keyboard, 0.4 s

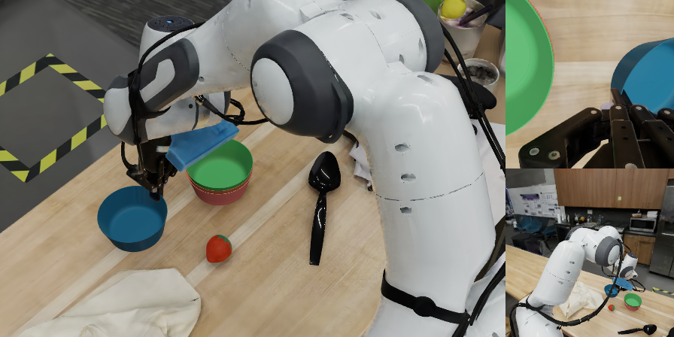R -167 1105 894, -13 98 -16, -63 -21 -75, 2. Camera 1157, 0 76 65, 100 0 0

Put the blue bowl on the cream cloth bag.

> z28
